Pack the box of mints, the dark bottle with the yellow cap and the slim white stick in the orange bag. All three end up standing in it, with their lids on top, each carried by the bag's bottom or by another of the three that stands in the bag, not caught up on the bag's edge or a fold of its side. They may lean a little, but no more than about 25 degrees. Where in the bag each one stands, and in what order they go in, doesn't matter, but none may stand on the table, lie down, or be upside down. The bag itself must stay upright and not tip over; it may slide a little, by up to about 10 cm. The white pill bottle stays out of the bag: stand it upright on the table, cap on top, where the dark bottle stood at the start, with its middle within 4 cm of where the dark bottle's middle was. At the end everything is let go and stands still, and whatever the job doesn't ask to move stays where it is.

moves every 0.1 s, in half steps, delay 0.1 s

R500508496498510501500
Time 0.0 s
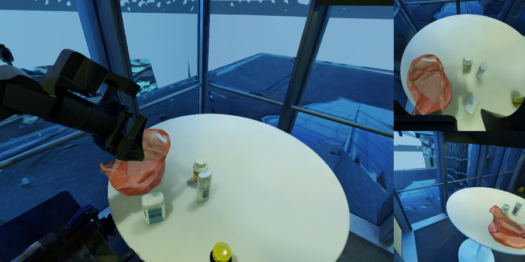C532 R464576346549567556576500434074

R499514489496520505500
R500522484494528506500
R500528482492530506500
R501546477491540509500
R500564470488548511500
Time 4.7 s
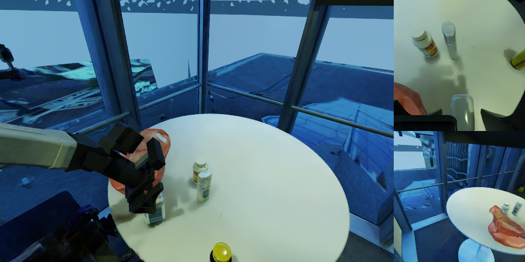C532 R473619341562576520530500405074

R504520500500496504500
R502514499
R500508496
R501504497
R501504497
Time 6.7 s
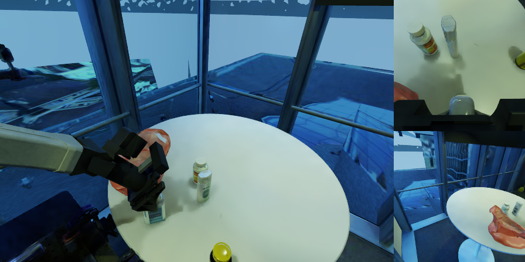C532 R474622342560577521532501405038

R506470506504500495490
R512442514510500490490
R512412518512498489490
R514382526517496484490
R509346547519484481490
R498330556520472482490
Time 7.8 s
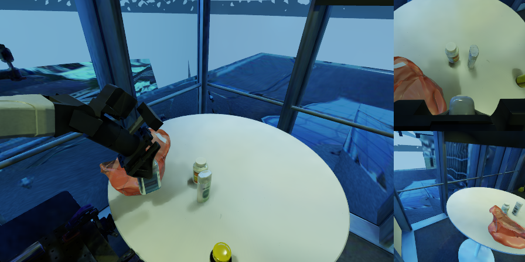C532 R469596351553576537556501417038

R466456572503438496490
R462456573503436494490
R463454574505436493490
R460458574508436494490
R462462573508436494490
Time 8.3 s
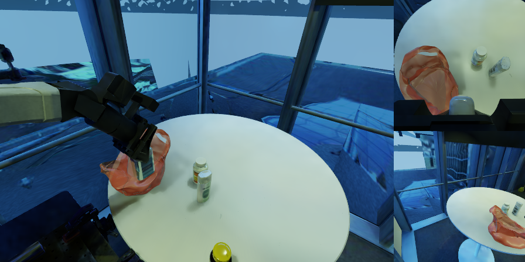C532 R464593361539577551579501438038

R461466571506436494490
R459466572506436494490
R459468572508436494490
R459468572510436493490
R464472564510444493490
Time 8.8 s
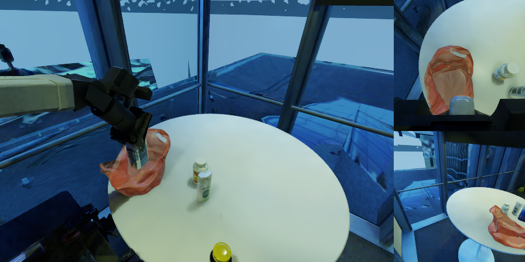C532 R457592372518578560595501470038

R467474556511450494490
R474486536509464495490
R479496525505474497490
R483500516504480498490
R487500514504486498490
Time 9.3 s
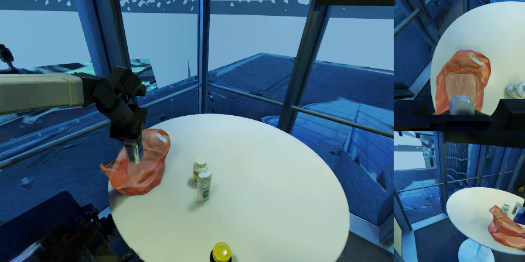C532 R453594378505578562600501491038

R489502513504488498490
R490504515505490497490
R491508514504492500490
R490514512503492501490
R490516512503492501490
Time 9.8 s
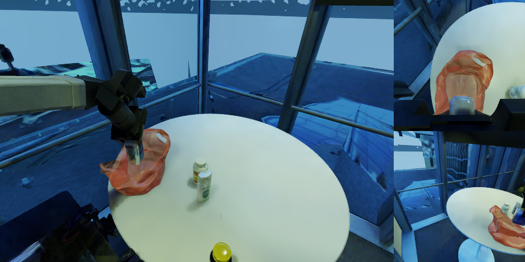C532 R453596379504578563600501493038

R490512512504492500490
R491506509504492498490
R491500509504492498490
R491496509504492498490
R491496509504492498490
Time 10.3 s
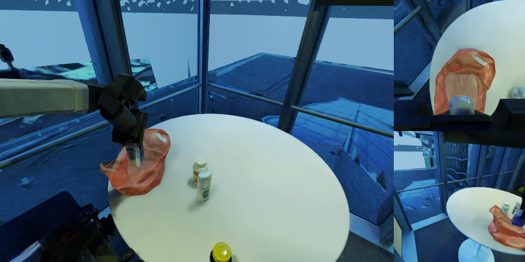C532 R453598379503578563600501493038

R491496509504494498490
R491496509504494498490
R490496507503494501490
R493498504
R496498502
hold
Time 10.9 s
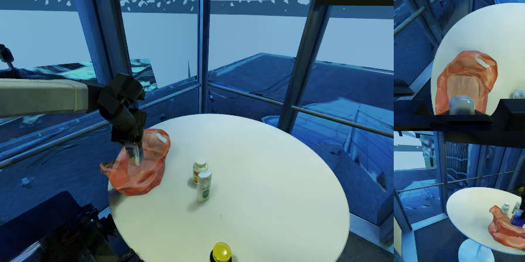C532 R452598380502577564600501496038

hold
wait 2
R502516499
R502534499
R500562496
R499574494
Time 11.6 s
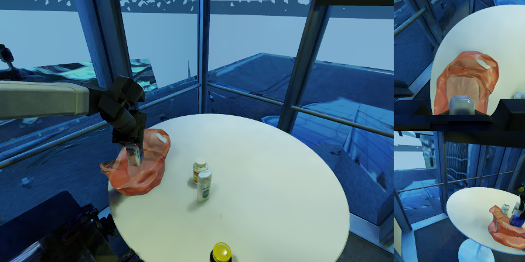C532 R452602381502575566600500497038

R498562492
R498554492
R501542497
R501538497
R500538496
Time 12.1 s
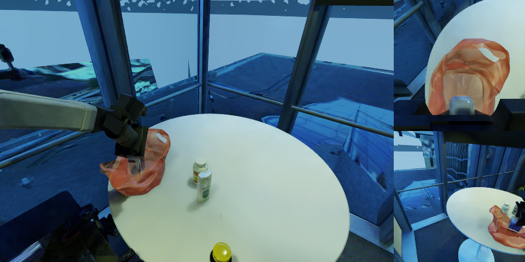C532 R452613381502576565600501497038

R500532496
R501526497
R501522497
R501520497
R501522497
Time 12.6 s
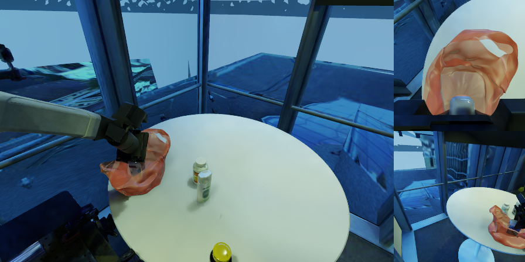C532 R451618381502576565600501497038

R501522497
R500516496
R500510496
R501504497
hold
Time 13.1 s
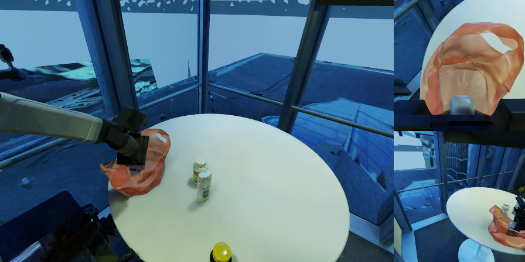C532 R451620380501577564600501497038

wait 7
R502500499499500498515
R500502500499500498515
R502502499500500500514
hold
hold
hold
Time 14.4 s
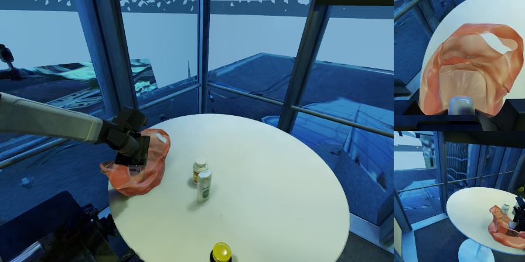C532 R451620381502576564600501497051

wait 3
R504474507505500497500
R508444514510500493500
R511420517513502491500
R518392522517502489500
R531366520520508487500
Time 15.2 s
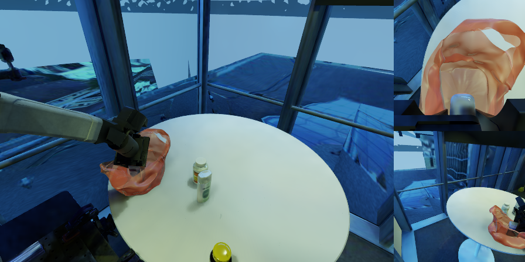C532 R451619379501578563600502497052

R538352512520512487500
R554348496517524489513
R576348480515536490513
R593382475512544493506
R599414472509548495500
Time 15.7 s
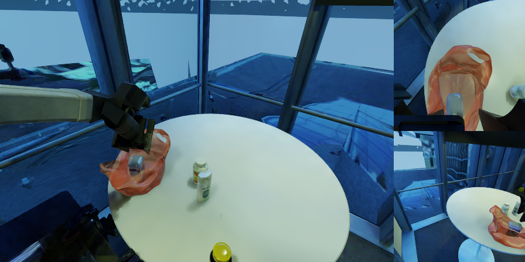C532 R459599378510575565599500486064

R575444478505538497500
R572458478504540498500
R578466476502542499500
R572472478502540499500
R581476473504542498500
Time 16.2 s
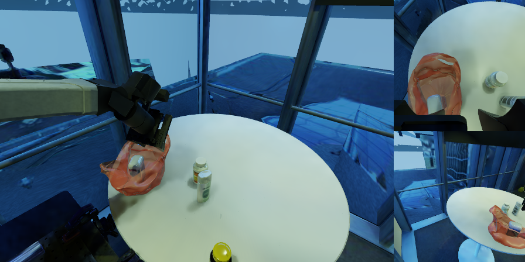C532 R472594373523575562594500465064

R583476469504544498500
R577474475504540498500
R582474472503544496500
R584476471504546495500
R574478474504540495500
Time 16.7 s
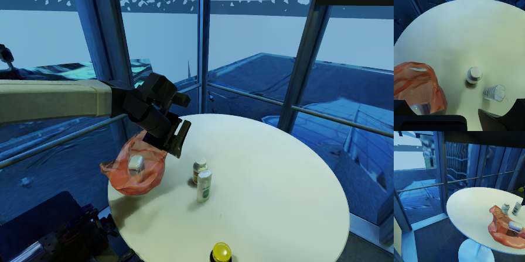C532 R487594366537576553582500443064

R581478468505544497500
R587476467505546497500
R576476473504540495500
R569480472504538495500
R562484476504534495500
